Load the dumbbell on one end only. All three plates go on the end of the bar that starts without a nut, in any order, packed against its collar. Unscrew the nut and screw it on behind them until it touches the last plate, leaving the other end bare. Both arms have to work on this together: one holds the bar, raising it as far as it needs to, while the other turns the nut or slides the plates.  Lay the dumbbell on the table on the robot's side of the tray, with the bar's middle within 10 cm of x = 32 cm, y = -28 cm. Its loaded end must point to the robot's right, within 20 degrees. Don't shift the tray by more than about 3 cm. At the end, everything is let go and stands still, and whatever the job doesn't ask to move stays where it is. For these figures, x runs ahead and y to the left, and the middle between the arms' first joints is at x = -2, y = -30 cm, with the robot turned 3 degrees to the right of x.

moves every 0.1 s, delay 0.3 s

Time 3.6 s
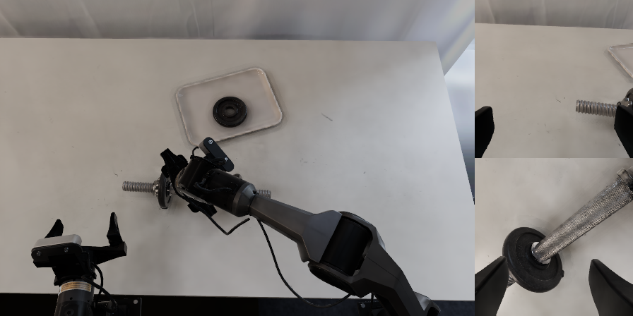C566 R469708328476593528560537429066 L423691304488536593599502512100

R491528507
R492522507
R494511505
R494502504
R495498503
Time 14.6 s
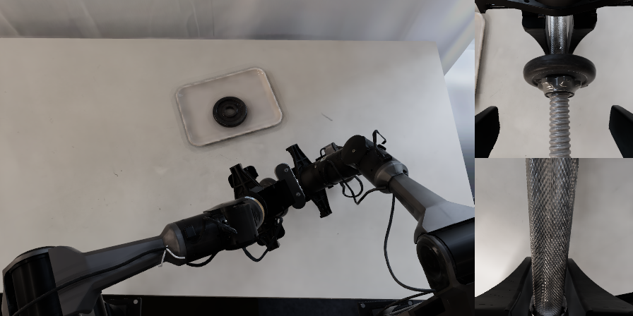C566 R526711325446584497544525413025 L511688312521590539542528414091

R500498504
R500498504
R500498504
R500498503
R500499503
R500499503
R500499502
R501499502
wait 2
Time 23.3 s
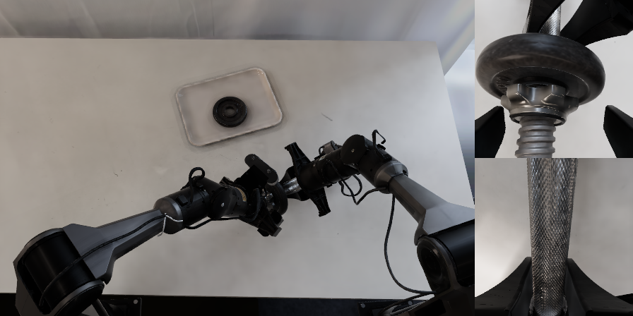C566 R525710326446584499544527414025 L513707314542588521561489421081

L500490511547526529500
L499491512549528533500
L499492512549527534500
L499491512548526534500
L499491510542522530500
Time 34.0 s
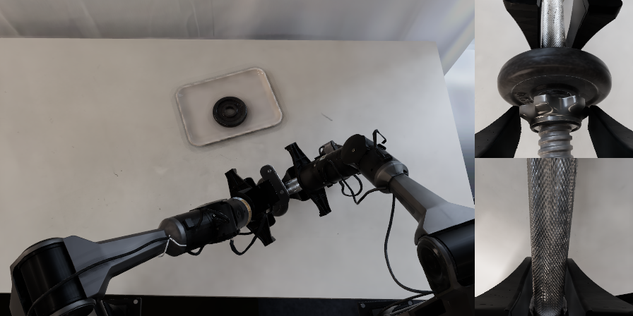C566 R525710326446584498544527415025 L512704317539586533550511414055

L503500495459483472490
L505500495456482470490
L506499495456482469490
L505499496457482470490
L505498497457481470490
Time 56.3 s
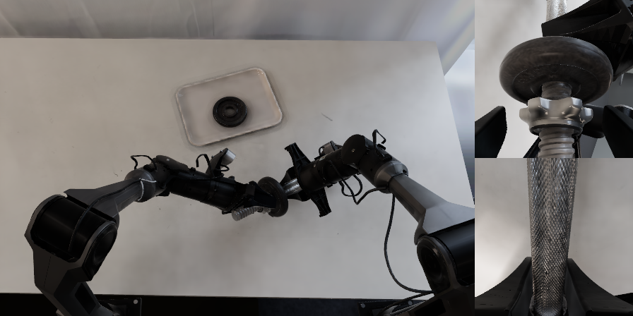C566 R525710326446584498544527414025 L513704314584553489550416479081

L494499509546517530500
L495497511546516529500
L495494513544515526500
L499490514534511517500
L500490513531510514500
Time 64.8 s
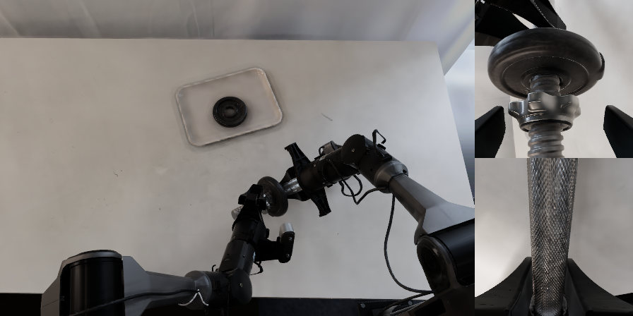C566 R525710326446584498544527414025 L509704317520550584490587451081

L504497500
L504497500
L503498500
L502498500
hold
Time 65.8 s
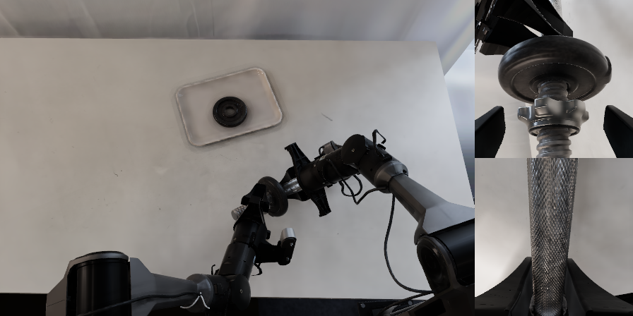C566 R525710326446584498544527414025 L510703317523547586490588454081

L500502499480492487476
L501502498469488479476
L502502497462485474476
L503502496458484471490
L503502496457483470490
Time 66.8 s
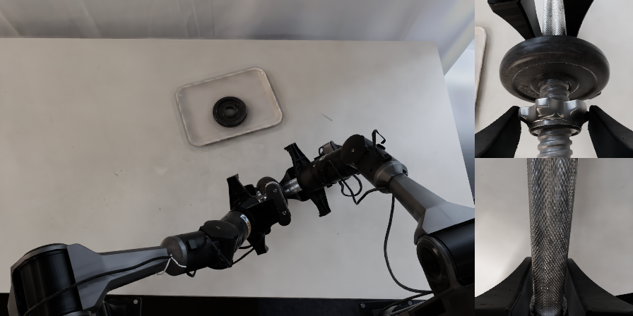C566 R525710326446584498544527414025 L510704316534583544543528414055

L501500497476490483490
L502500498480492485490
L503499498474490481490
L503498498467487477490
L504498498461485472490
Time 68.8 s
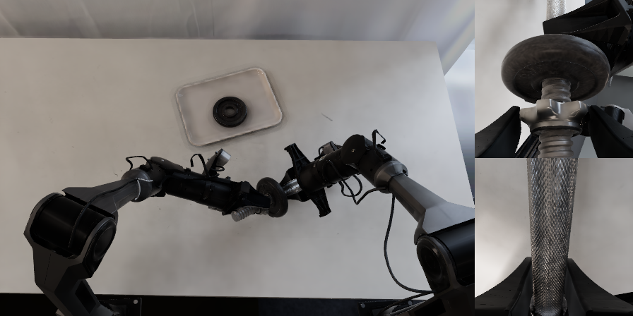C566 R525710326446584498545527415025 L511703314590543488542410494055

hold
L500500501501500500531
L500500501501500500531
L500500501501500500524
L500499500501500500505
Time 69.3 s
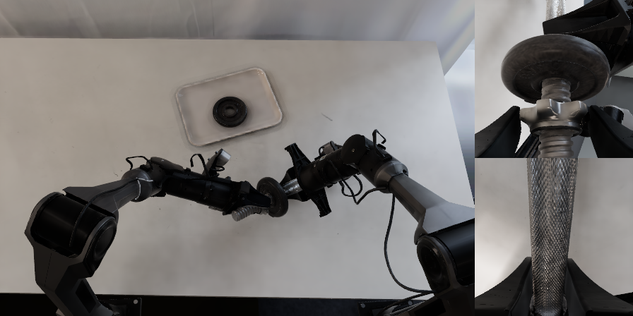C566 R525710326446584498545527415025 L511703314590542488542409494061

hold
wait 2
L496499498515505507500
L492498495529510514500
L489497494540515518500
L487498494544518520500
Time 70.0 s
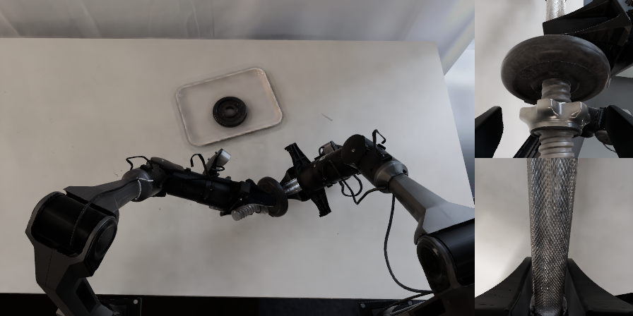C566 R525710326446584498545527414025 L511703314589543489543410492085

L487499496545519520500
L487500497545520520500
L488499499545520520500
L489499500545521519500
L490498502544522518500
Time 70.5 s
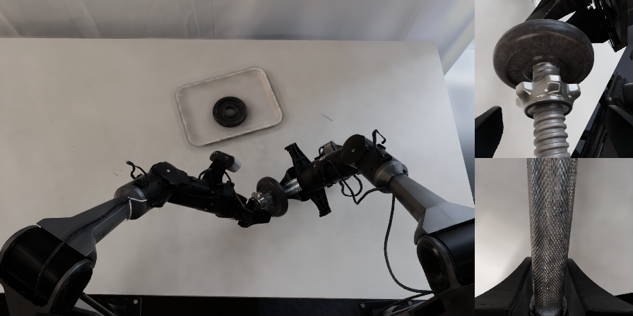C566 R525710326446584498545527414025 L508701311574567500551444435085

L491497503544523517500
L493497504545523517500
L495496506545523516500
L496495507545524515500
L498494508545525515500
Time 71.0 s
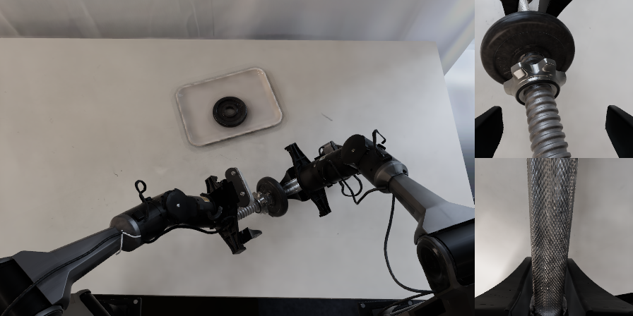C566 R525710326446584498545527414025 L505702309561577521528504404085

L500493508545525515500
L501493509544525514500
L504492509544526513500
L507492509544527512500
L510493509544527512500
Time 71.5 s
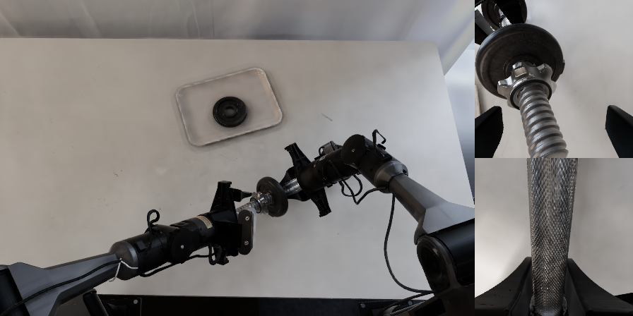C566 R525710326446584498545527414025 L503702310556571543486559421085

L511495509543527512500
L515496509544528511500
L518497510544529510500
L517497509537525506500
L516496508529521503500
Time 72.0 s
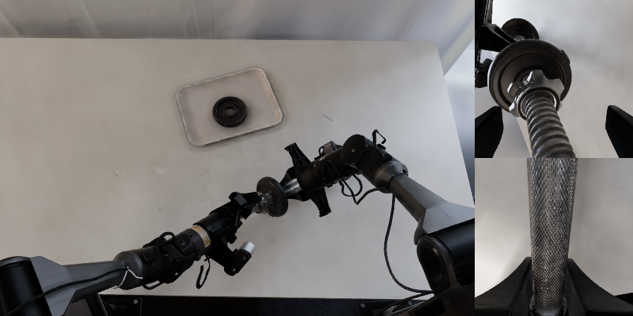C566 R525710326446584498544527414025 L506702312564553555450584478085

L511495504517512500500
L507495502509506498500
L504494501504502497500
L503495501502501497500
L502496501
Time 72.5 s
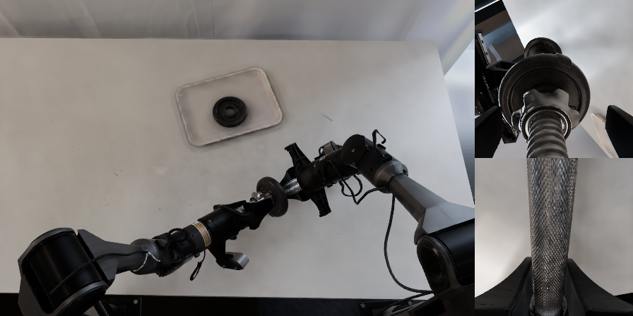C566 R525710326446584498544527414025 L510703315575539554443579522085

L502497500
L501497500
L501498500
hold
hold
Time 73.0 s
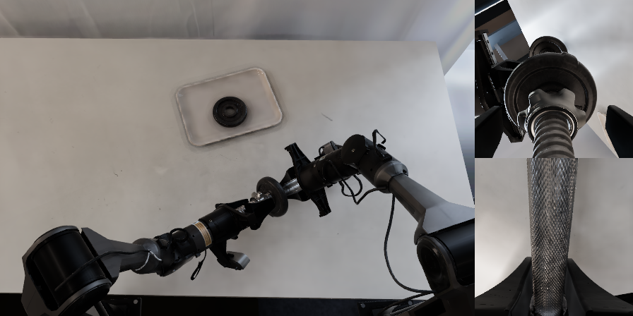C566 R525710326446584498544527414025 L511702315576536554445580524085

hold
L500500500499500500495
L500500500499500500495
L500500500500500500492
L500500500500500501492
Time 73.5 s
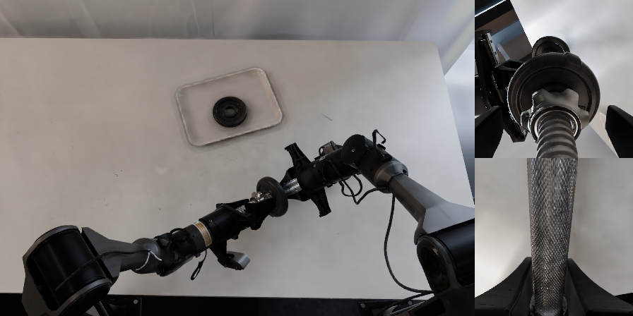C566 R525710326446584498544527414025 L511702315577536553446581524083

L500500500500500501492
L500500500500500501492
L500500500500500501492
L500499501500500500492
L500498501501500500492
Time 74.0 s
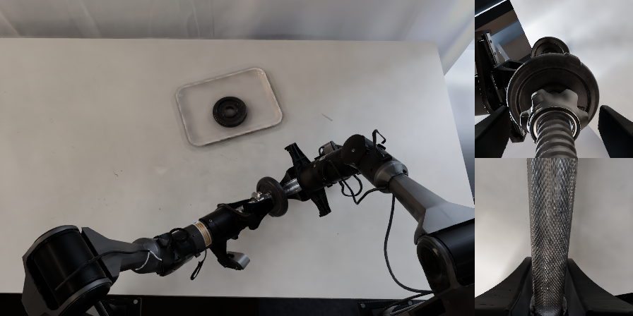C566 R525710326446584498544527414025 L511702315576536553446581523069

L500498501501500500492
L501498500501500500492
L501499500500500500492
L500500501500500500492
L500500501500500500495
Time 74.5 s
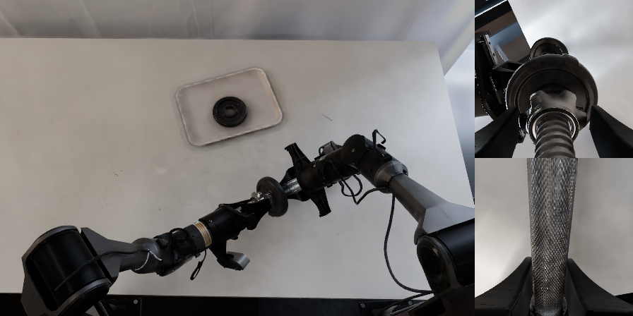C566 R525710326446584498544527414025 L511702315576536553445580524056

L500500501500500500495
L500500500481493486506
L500501501461485471500
L500501501442477458500
L500501501433474453500
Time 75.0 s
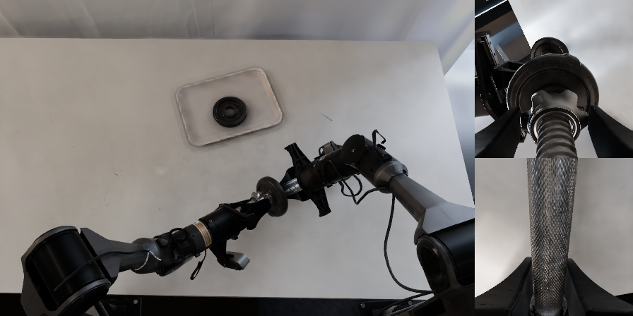C566 R525710326446584498544527414025 L511702315576537553447582520055

L500501500429472451500
L499502500427472450500
L499502500426471450500
L499503501426471450500
L499503500430472452500
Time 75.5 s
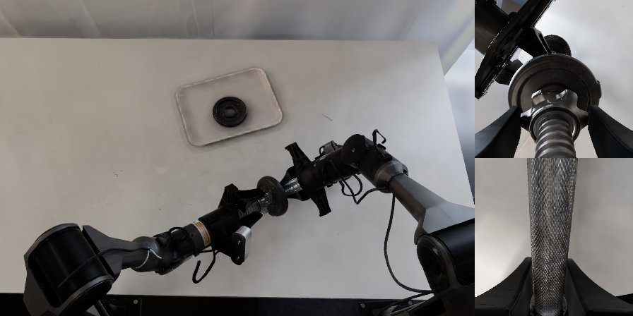C566 R525710326446584499544527414025 L511702316579536551509574434055

L499503500434474455500
L499503500433474454500
L500503500430473452500
L500503499427472451500
L500503499426472451500
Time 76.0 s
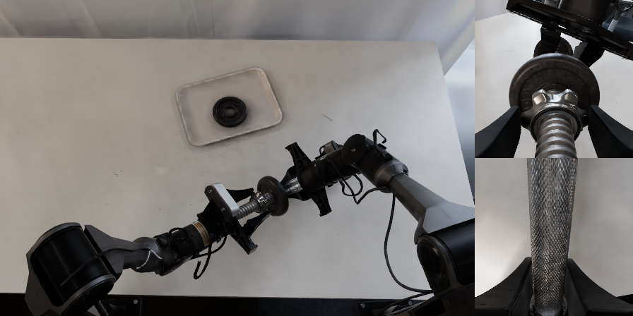C566 R526710326446584499544527414025 L510702316580533550559471425055

L500503499426472451500
L501503499427472451500
L501503499450481467500
L501502499474490483500
L501502499492497495500
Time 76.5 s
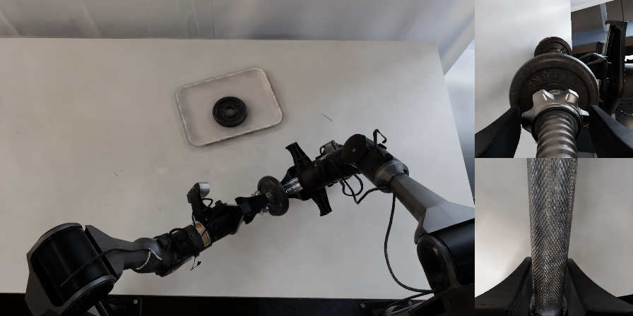C566 R526710327446584499544527414025 L510702316580531552531405509055

L501502499
L501502499
L501501499
L501501499
L501501499
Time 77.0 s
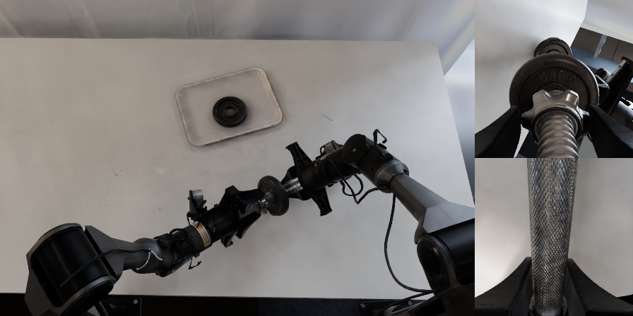C566 R526710327446584499544527414025 L510703316579531553507409542055

hold
hold
hold
hold
hold
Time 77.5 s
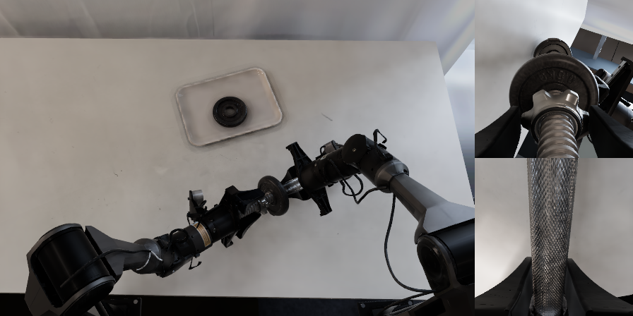C566 R526710327446584499544527414025 L510703316579531553507410542055

L501501500499500500515
L501501500499500500515
L500501500500500500509
hold
R502500502
R502500501
R502500501 L499499501526510517500
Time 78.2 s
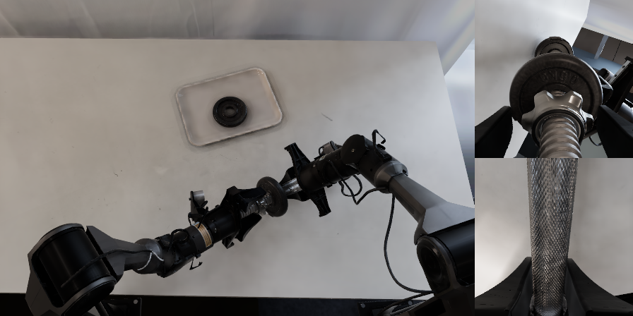C566 R525710326446584498544527414025 L511703316579532552507410543069

R502500501 L499500501552520535500
L499499501572527548500
L499499500579530553500
L499499500580531554500
L499499500580531554500
L499499500580531554500
L499499500580532554500
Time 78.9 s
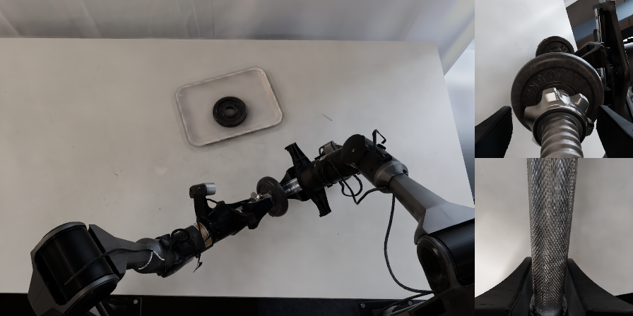C566 R525710326446584498544527414025 L510703316579533551558433454069

L499498500580532554500
L500498500580532554500
L500498500580531554500
L499498501580531553500
L499496502580531553500
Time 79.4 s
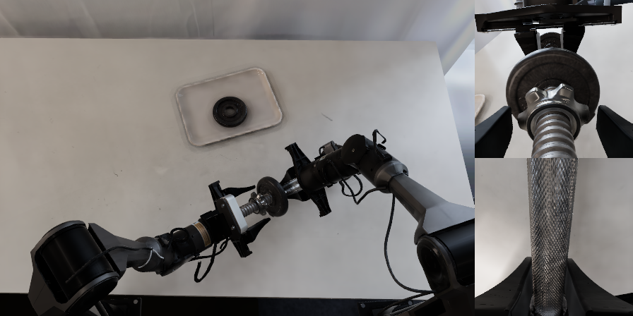C566 R525710326446584498544527414025 L511703316579536550525556421069

L500496501580531553500
L500496501554521536500
L500495501528511518500
L500494502509503505500
L500494502
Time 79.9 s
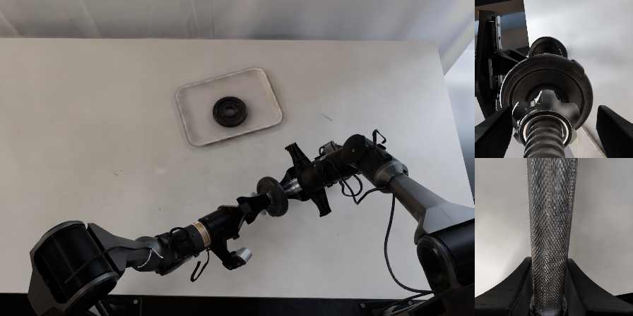C566 R525710326446584498544527414025 L511704315577536552449584517069

L500495502
L500495502
L500496502
L500498501
hold
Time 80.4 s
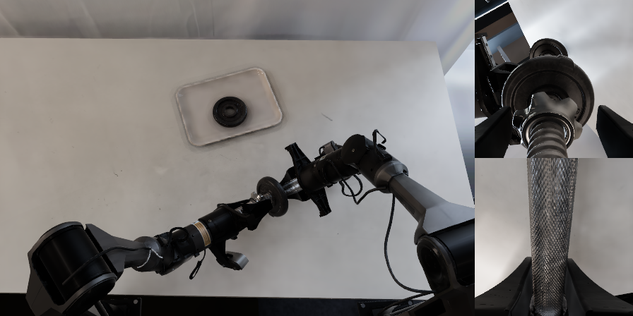C566 R525710326446584498544527414025 L511703315577536553446580525069

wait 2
L500500500499499499495
L500500500499499499495
L499500500500500499492
L499500501500499500492
L499500500500500500492
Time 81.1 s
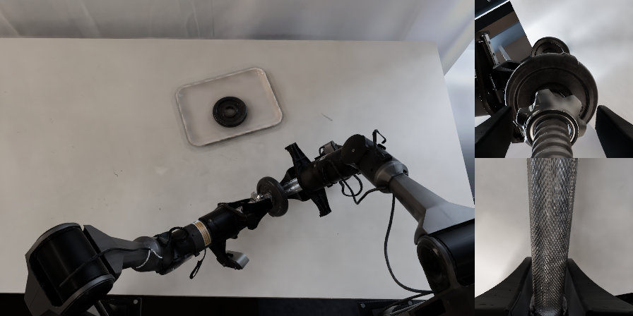C566 R525710326446584498544527414025 L511703315577535553446580525065

L500500500500500500492
L499501500500499500492
L499502500499500500492
L499501500499499500495
L499501500499499500495
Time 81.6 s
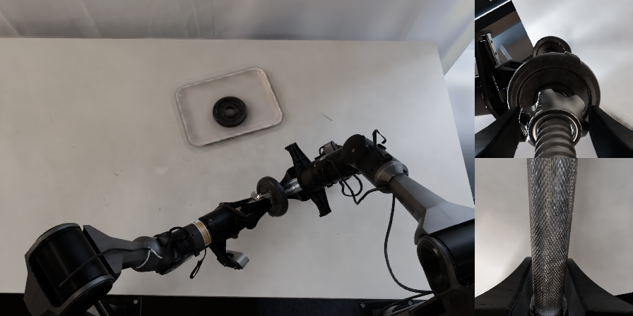C566 R525710326446584498544526414025 L511702315578535553447581526055

L499501499480492487506
L498500500460485473500
L498500501441477460500
L499500500433474454500
L499501499429473452500
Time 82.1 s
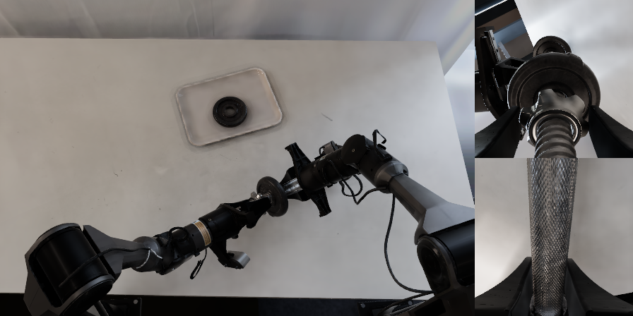C566 R525710326446584498544526414025 L511702315578535552455589507055

L499501499428473451500
L499501500427472450500
L500501500427472450500
L499501499430473453500
L498501499434475455500
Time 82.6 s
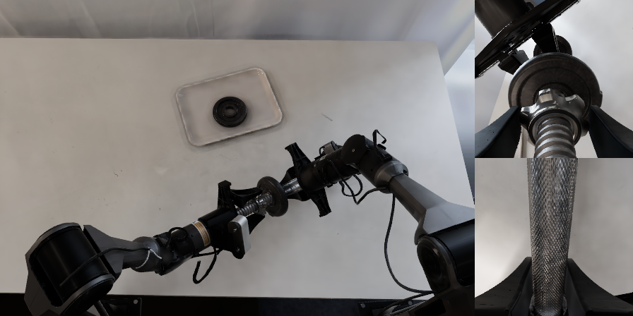C566 R525710326446584498544526414025 L511702316579535550525557421055

L498501499433474455500
L498501499431473453500
L498502499428472452500
L499501499428472451500
L499501499427472451500
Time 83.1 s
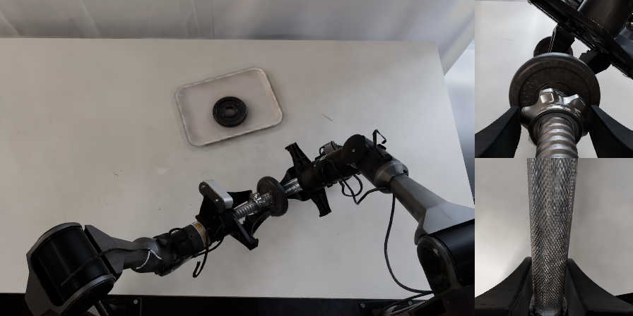C566 R525710326446584498544527414025 L510702316580533550560448439055

L499501499428472451500
L500501499451481467500
L500501499475490483500
L500501499492498496500
hold
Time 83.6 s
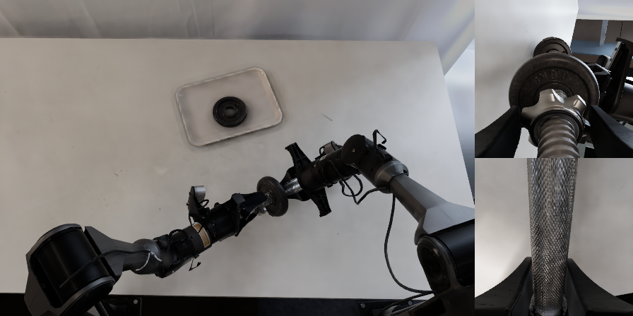C566 R525710326446584498544527414025 L510702315579531553511408537055

hold
L501501499500501501515
L500501499501501501515
L500500499501501501510
hold
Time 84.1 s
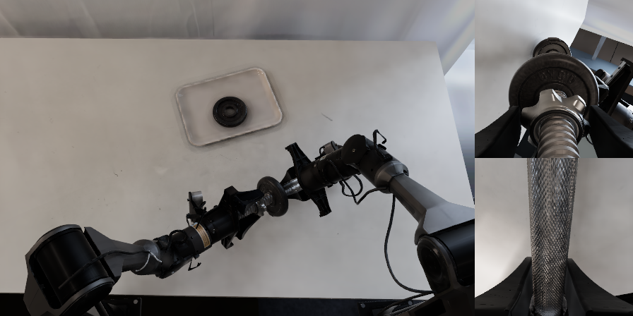C566 R525710326446584498544527414025 L510703315579531553506410544060

hold
hold
L501498500526510517500
L500499500552520535500
L500499501571527548500
